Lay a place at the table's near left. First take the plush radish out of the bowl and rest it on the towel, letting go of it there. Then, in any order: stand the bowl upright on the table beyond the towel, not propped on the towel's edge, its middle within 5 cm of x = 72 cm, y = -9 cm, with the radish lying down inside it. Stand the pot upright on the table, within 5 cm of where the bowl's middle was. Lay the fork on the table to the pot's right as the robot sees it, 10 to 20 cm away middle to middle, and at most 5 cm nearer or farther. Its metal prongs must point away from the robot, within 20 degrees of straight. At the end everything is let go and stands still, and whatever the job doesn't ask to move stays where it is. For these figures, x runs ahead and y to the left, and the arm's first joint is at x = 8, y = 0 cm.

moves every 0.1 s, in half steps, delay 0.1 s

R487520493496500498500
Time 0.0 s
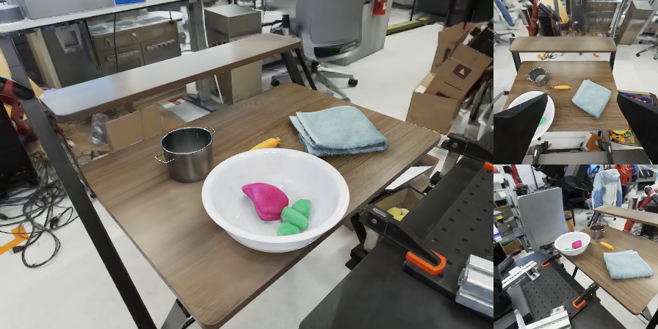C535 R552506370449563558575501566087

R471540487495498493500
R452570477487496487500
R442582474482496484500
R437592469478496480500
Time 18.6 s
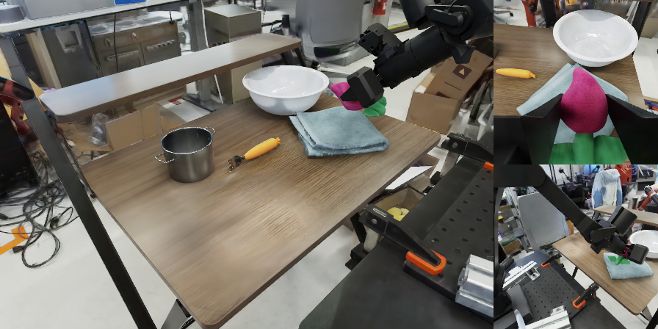C535 R548572408444567549566500575047

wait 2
R484490522500504500500
R465482545500506502500
R442472573500512502500
R435470588500518502500
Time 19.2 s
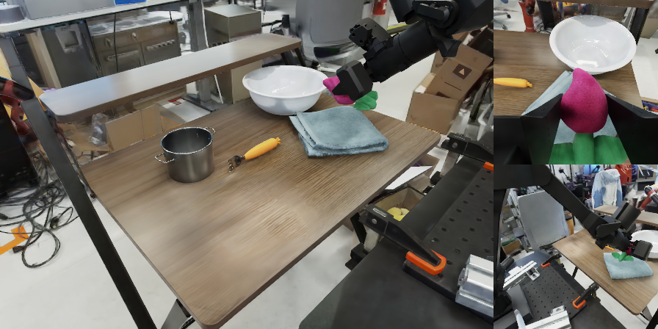C535 R544570414445567551568500573047

R428472595500520502500
R428476597500522502500
R428494597500522502500
R428506595500522502500
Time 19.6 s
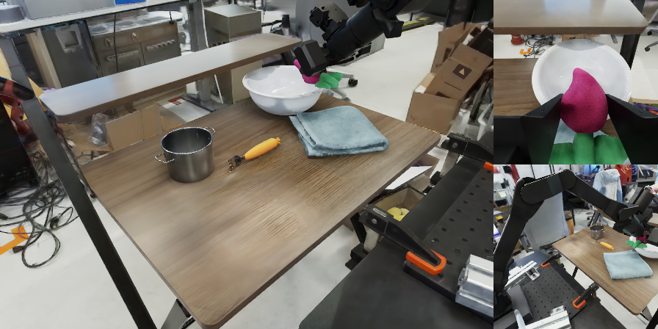C535 R530566434452566558578501563047

R442536575500518500500
R456560556500514500500
R477564530500508500500
R493556513
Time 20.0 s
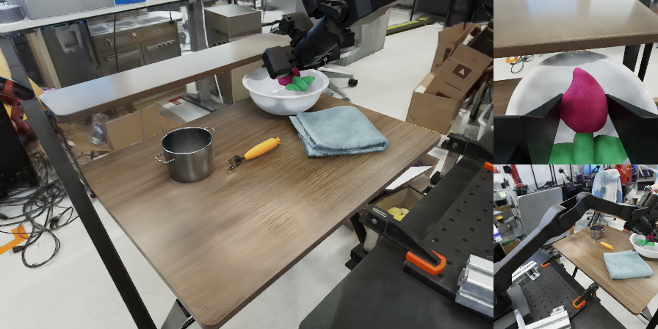C535 R519576447459567562584501554047

R498536504
R498524502
R500512500
hold
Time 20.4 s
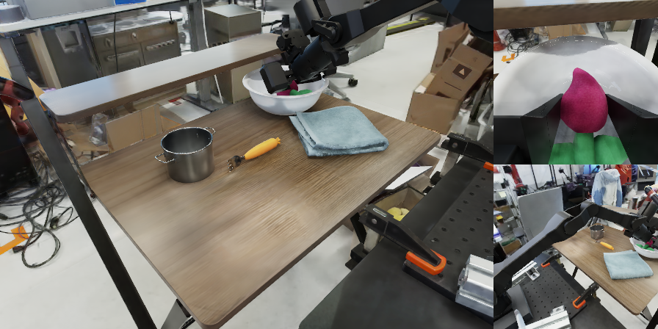C535 R519583448460567563585500553047

hold
hold
hold
R500498500500500502522
R500500500500500502522
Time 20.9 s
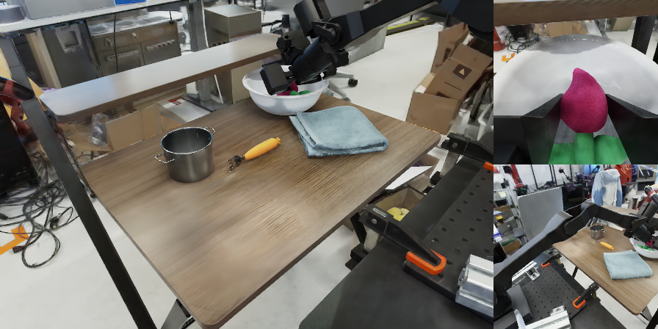C535 R519583448460567563585500553051

R500498498500500500513
hold
R508482477
R521464456
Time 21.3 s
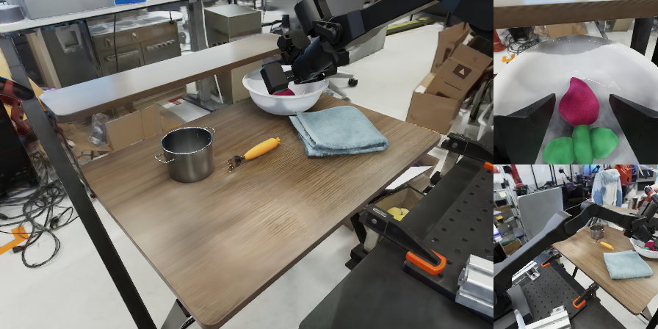C535 R520582447460567563585501553067

R508454437501482488496
R491456427504466478500
R479464426507452467491
R477470429508446463500
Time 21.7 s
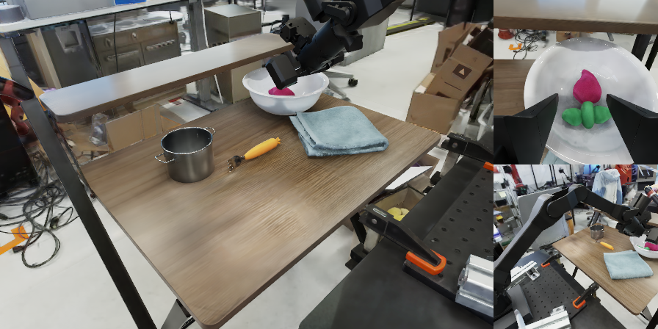C535 R520574435457570557575492565060

R479478433508442461489
R478486435510440461500
R478498437510440461489
R476504437510440461500
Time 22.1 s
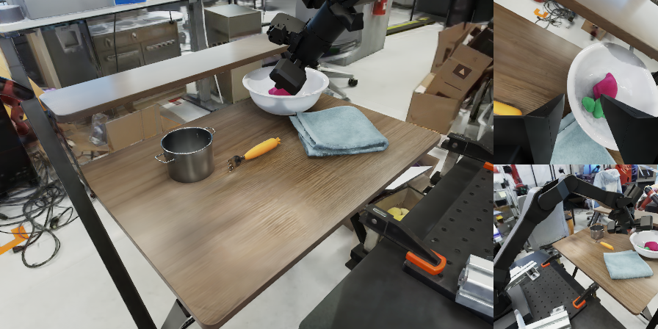C535 R515570422456579543538473588045

R478510439508440461492
R480516442508440461500
R480522440508440461500
R480526440510440461500
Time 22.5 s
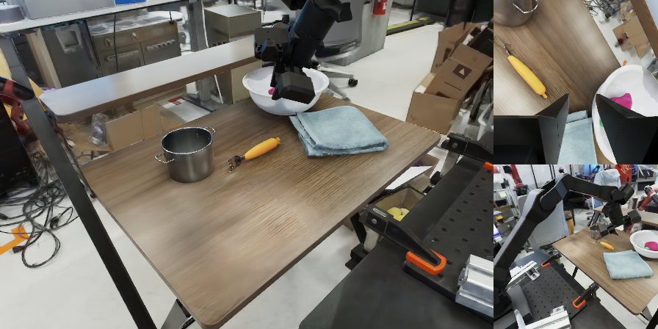C535 R510571410463588529490465593035

R478528435510442461500
R475532433508444463500
R478534439505456470500
R483532448504466478500
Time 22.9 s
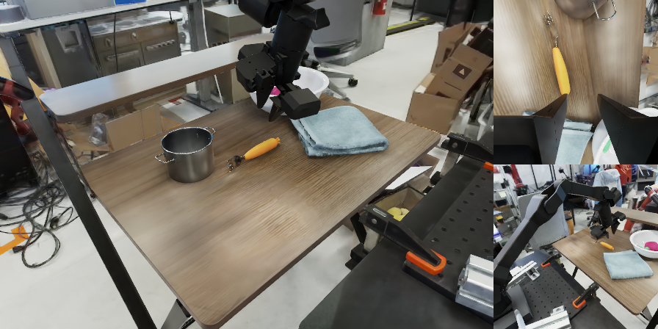C535 R505577397476595521446469578037

R491516473503482488500
R497506494502494496500
R500498502
hold
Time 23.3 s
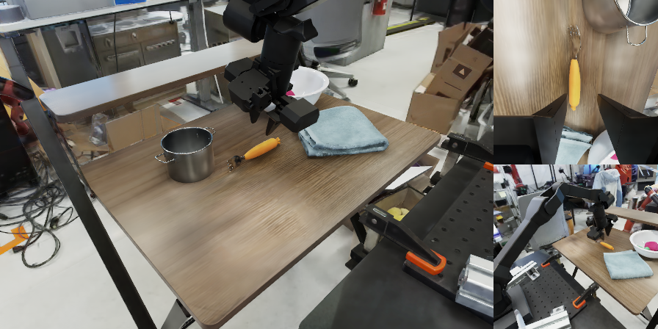C535 R504580392481596519435473571037

hold
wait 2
R502528504
R501556508
R497564508
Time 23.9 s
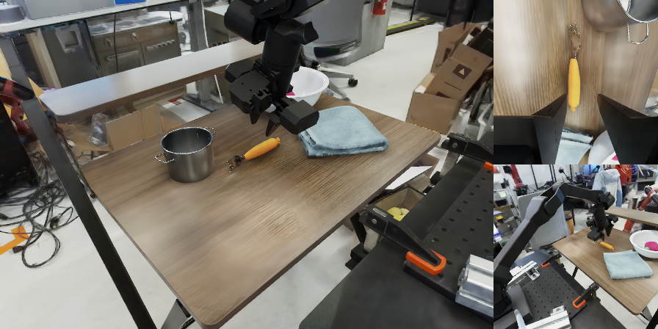C535 R504583392480596520435472571037

R495558508
R493540505
R496528504
R498514502500498500476
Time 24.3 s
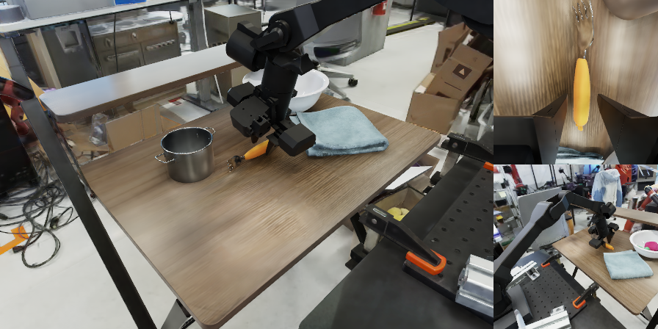C535 R503594393481596520436472571037

R500508502500498498476
R498504500500500500477
R498502500500500500484
R500502500500500500485
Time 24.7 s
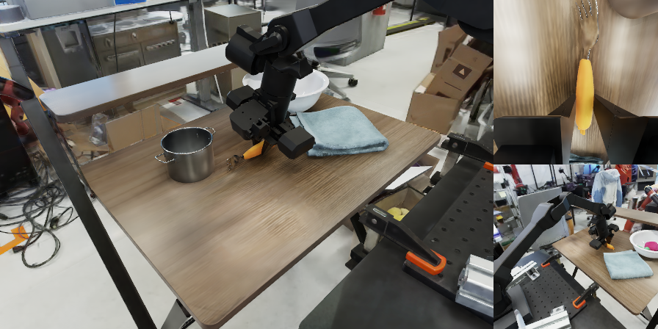C535 R503595394481596520435472571016

R500500500500500500485
R502504498500500498485
R500486500
R500470498
R500450500
R500436500
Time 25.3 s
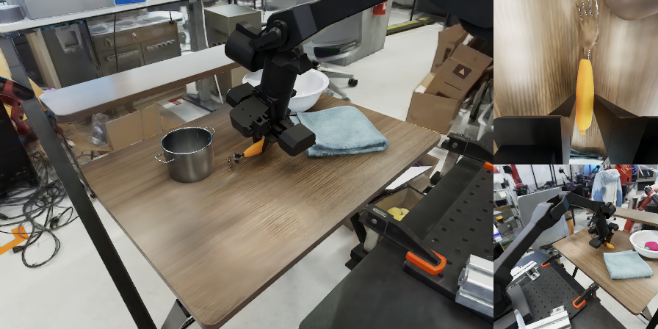C535 R503592393482596519435473571016

R500460500
R500486500
hold
hold
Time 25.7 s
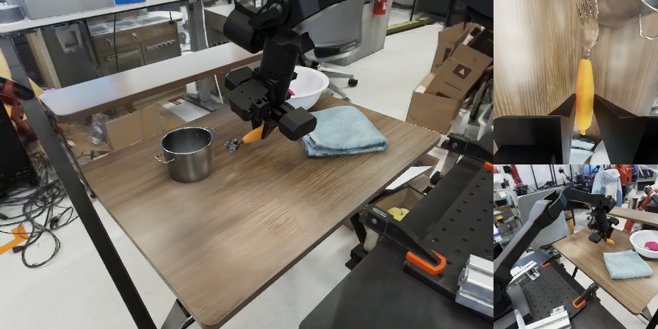C535 R503585393481596519435473571016

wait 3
R513496487498514502490
R529494475498530502490
R540494464496550500490
R544492460496562500490
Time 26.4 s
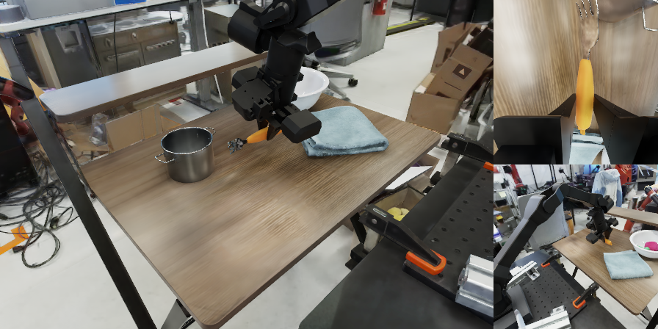C535 R507584390484596521445473579016

R544492458494568501490
R542496460494572501490
R540500462494572501490
R540500464496572502490
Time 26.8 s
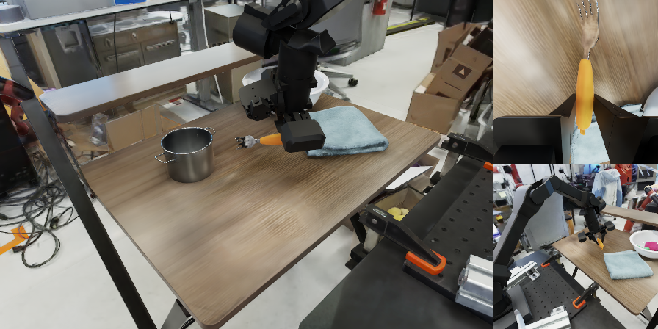C535 R515583382495597524488476596016

R540502462496572500490
R540506462494574499490
R542512462494574501490
R542516460496572502490
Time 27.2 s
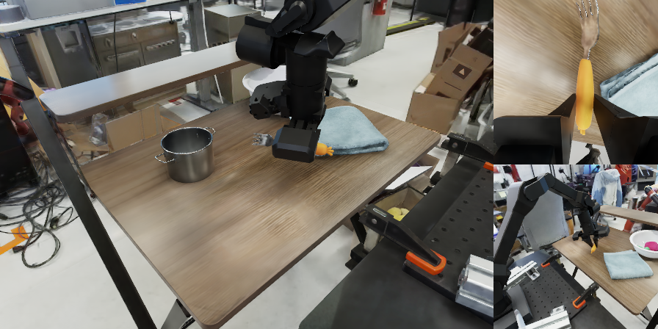C535 R523583375508597522536477591016

R542524458496566500490
R540532460496560500490
R529540473496538500490
R516546486498518500490
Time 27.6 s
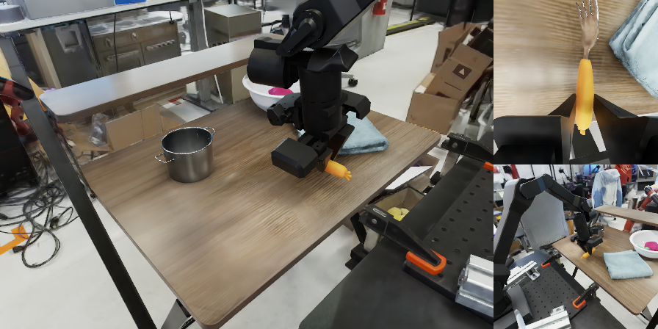C535 R532588367516598515571478567016

R505538494
R502528498
R500514500
R500504500
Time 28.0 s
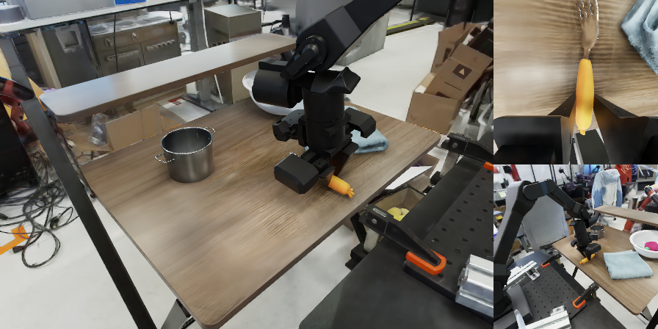C535 R533594366517598514574478564016

hold
hold
R500500500500500500515
R500498500500500500515
R500496500500500500514
